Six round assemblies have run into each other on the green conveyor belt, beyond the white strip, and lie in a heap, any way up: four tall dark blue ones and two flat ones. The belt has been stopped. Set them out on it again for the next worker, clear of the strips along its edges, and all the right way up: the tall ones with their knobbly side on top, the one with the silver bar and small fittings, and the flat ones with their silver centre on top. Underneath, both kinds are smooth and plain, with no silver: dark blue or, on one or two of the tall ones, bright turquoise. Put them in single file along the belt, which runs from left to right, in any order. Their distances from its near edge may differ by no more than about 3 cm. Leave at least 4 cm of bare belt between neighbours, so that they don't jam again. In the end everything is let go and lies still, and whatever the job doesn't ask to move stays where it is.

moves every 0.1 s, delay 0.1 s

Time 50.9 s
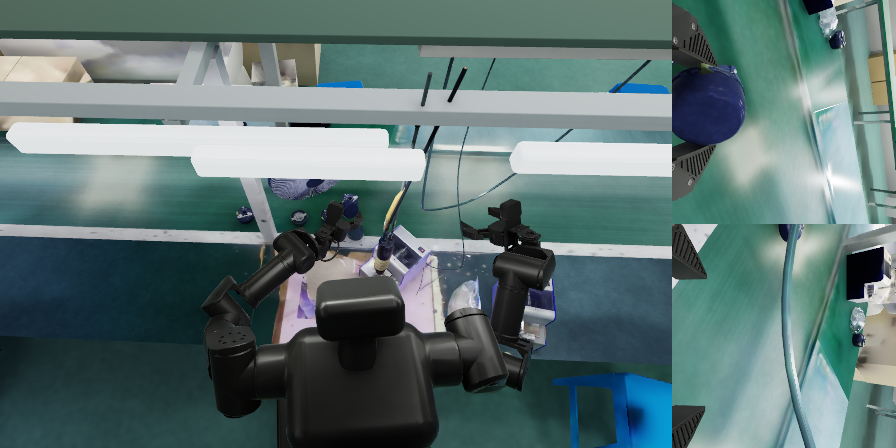C559 R609763414465557575590497544108e599753292 L509784434536549579588511454069e423744323

L483493488506516509490
L482494487507516509490
L483495486507516509490
L481496486508515510490
L482496485508515510490
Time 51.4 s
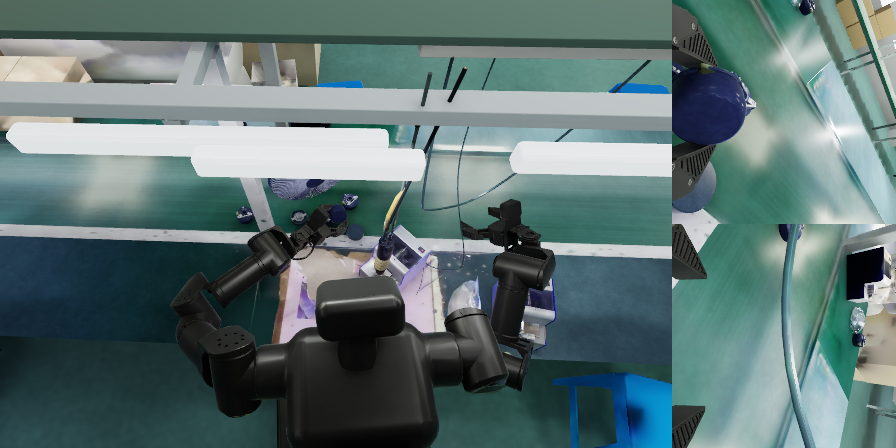C559 R609763414465557575590497544108e599753292 L499781428550547572567531433069e406735321

L482497484508514510490
L482496485509513510490
L482496483508513511490
L481497483508513512490
L482496483509512512490
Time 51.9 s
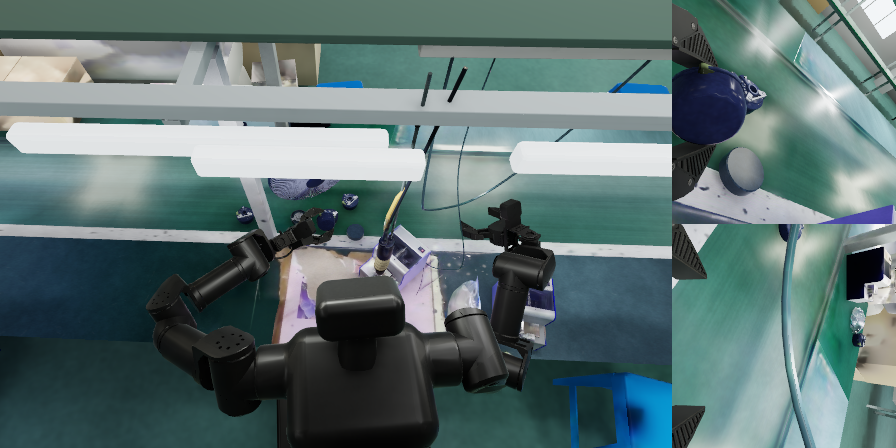C559 R609763414465557575590497544108e599753292 L489780420558547566541553426069e395726316

L482498482509511513490
L483498481509511513490
L483497482509509514490
L483499481509508515490
L485499481508508516490
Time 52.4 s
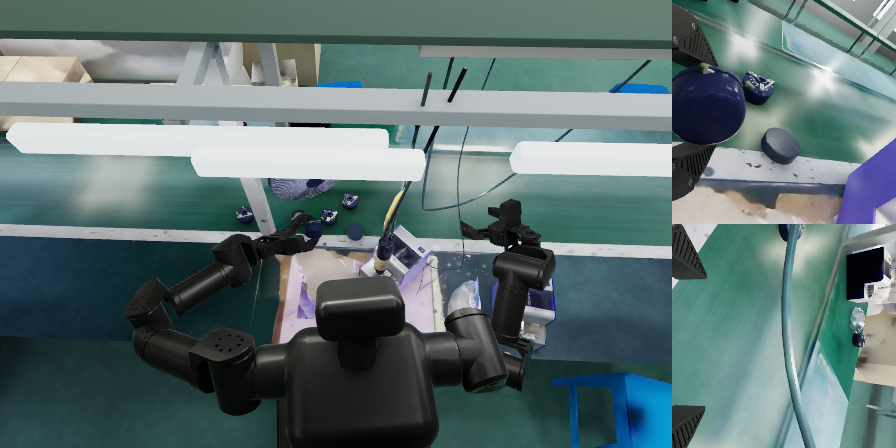C559 R609763414465557575590497544108e599753292 L478779411558551564512572432069e387719310

L485500481507507516490
L487500481507506516490e491493486
L488502481506505517490e492495487
L491503481505503517490
L492502481505503518490
